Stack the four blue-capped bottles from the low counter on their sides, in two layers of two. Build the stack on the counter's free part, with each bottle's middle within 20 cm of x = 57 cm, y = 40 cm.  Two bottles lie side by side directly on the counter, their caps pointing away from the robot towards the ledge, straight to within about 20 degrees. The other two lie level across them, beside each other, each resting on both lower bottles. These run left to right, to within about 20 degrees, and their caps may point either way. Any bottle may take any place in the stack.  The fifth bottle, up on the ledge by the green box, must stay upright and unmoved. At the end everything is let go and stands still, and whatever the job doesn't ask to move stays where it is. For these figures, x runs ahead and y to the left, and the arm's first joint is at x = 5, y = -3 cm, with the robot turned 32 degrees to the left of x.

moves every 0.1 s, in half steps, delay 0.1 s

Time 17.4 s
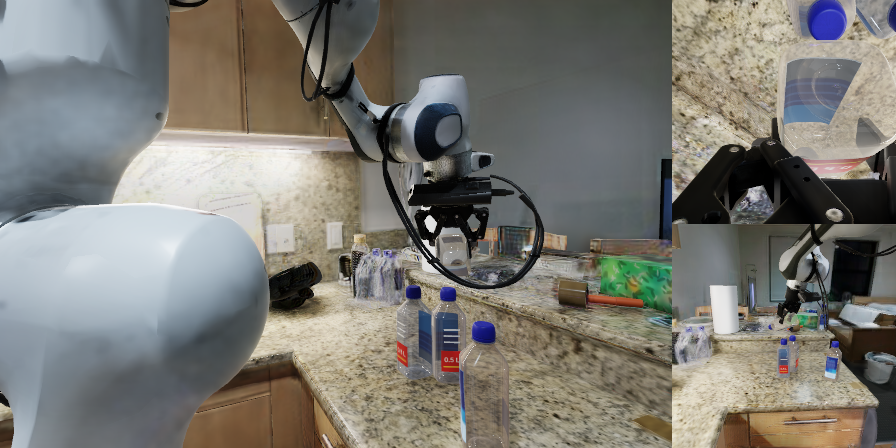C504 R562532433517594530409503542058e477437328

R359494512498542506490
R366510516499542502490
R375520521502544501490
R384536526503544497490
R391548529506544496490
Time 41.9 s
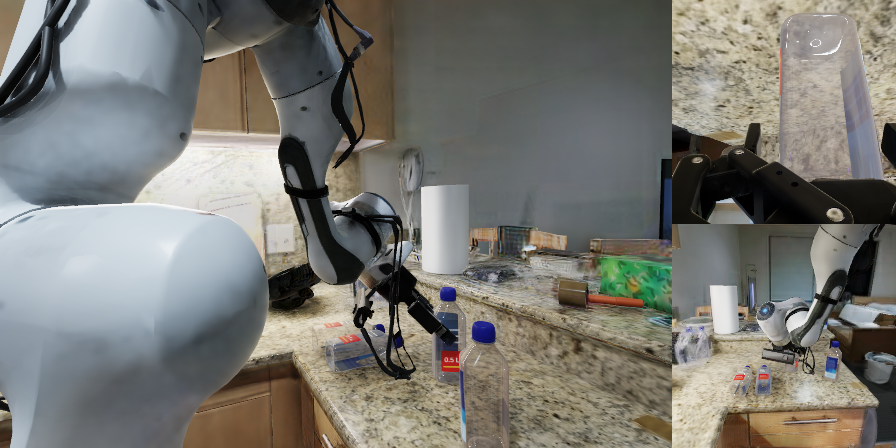C504 R559570420570571490512502599087e478445345

R502508501503500503460
R501506498501500503460
R498504499501500503460
R494504500501500503460
R494504500499500502460
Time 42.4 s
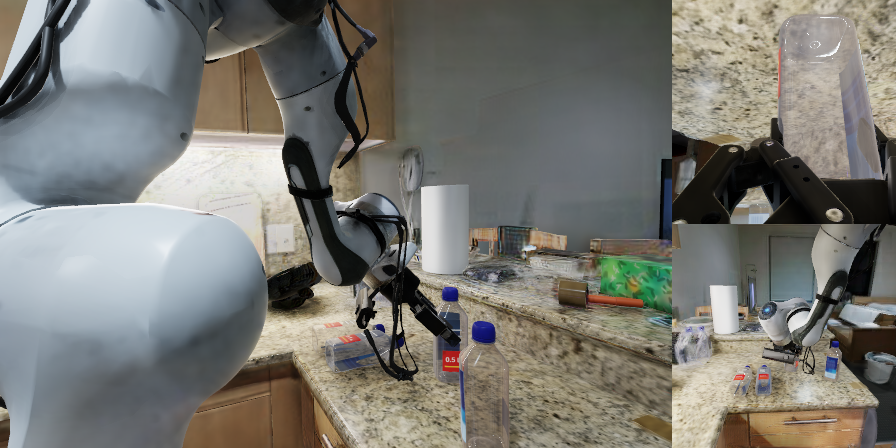C504 R560571420569572492512500599059e478445345

R494504500499500502460
R494504500
R494504500
R494504498
R494504498
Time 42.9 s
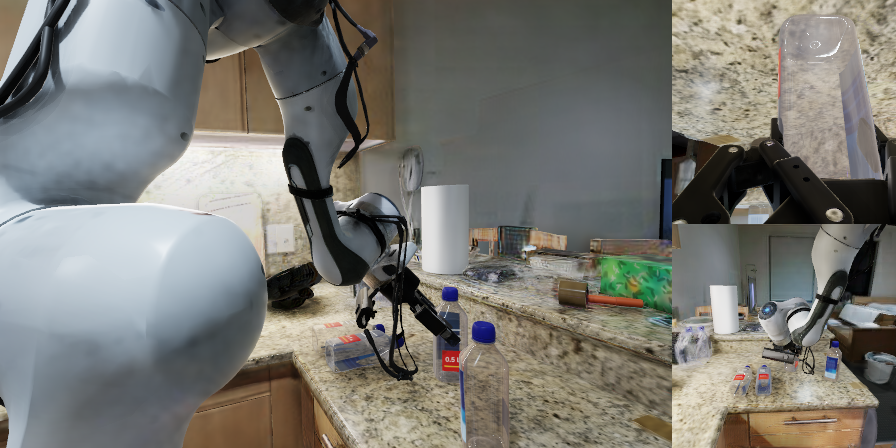C504 R560571420569572492511500599059e478445345

R494504498
R495504496
R497504497
R497504497
R497504497
R497496497
R497486497
R495460496
R495436496499502504490
R492400499501508511490
R491368501503514516490
R485354506504522527490
